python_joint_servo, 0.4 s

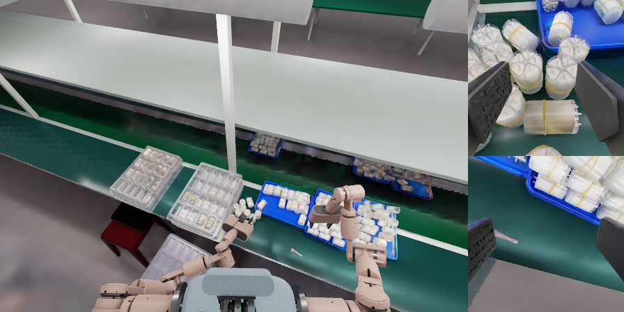R joints -54 65 89 -104 31 139 9, 417 -422 187, -1 -1 -100, -1 -100 1, 82. L joints -97 -103 158 -84 36 59 -50, 503 -43 93, 71 -39 -59, -47 -88 2, 51. Camera -53 -9 1343, 63 3 -77, 2 -100 -3
right.servo_j([-0.940, 1.128, 1.560, -1.810, 0.540, 2.418, 0.159])
right.gripper.move(0.082)
left.servo_j([-1.695, -1.804, 2.761, -1.466, 0.627, 1.032, -0.865])
left.gripper.move(0.051)

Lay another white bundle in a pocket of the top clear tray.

left.servo_j([-1.629, -1.815, 2.751, -1.435, 0.706, 0.956, -0.853])
left.gripper.move(0.052)
